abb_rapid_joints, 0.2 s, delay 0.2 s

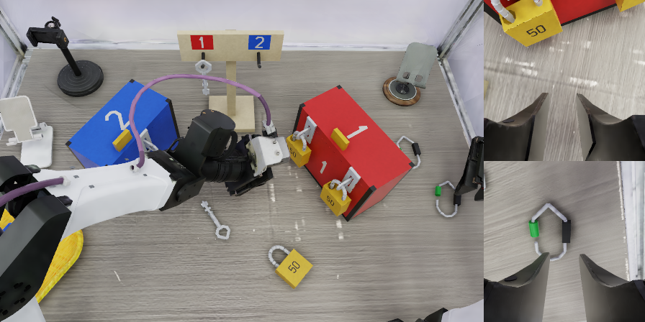R joints -32 104 71 -43 -3 -12, 299 -484 58, 24 -8 -97, -32 -95 -1, 32. L joints -41 110 62 11 24 29, 337 -54 69, 29 -78 -55, -96 -23 -17, 31. Camera 5 0 720, 48 -2 -88, -1 -100 2
T_ROB_R: MoveAbsJ [-31.5,103.6,71.0,-43.1,-2.8,-12.4], vmax, fine, tool0;
T_ROB_R: g_MoveTo 32.0;
T_ROB_L: MoveAbsJ [-40.5,109.9,62.4,10.6,23.9,29.3], vmax, fine, tool0;
T_ROB_L: g_MoveTo 30.7;

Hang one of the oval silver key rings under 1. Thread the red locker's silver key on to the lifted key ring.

T_ROB_R: g_MoveTo 32.5;
T_ROB_L: MoveAbsJ [-41.1,107.7,71.8,-19.4,23.6,52.9], vmax, fine, tool0;
T_ROB_L: g_MoveTo 29.9;
